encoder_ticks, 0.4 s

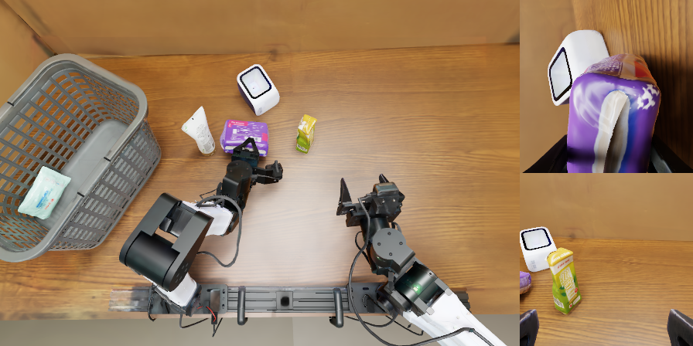R joints 40 25 11 -2 35 10, 247 -169 198, 98 9 -17, 9 -100 0, 84. L joints -28 103 29 51 -16 85, 389 89 74, 91 -18 -38, -37 10 -92, 45. Camera 28 35 899, 33 3 -94, -1 -100 -4
2508,2327,2175,2022,2441,2161,84,1728,3222,2373,2629,1861,3014,45

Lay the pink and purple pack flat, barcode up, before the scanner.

2508,2327,2175,2022,2441,2161,85,1723,3247,2381,2667,1870,3008,40
